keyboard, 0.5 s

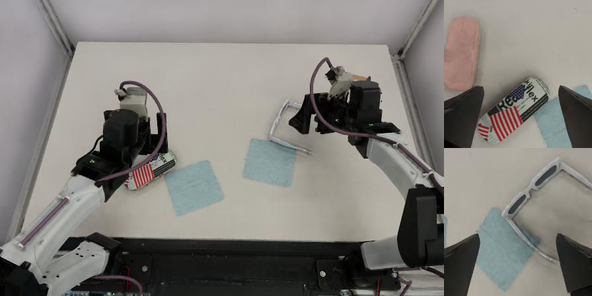R 215 798 542, -51 51 69, 86 36 36, 85. L -198 777 484, 8 52 85, 100 -3 -7, 85. Camera 938, -1 87 49, 100 1 0

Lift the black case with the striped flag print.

R> a34 r8 s11 k18 e1 j10 L> a2 f18 s11 k8 e17 j5
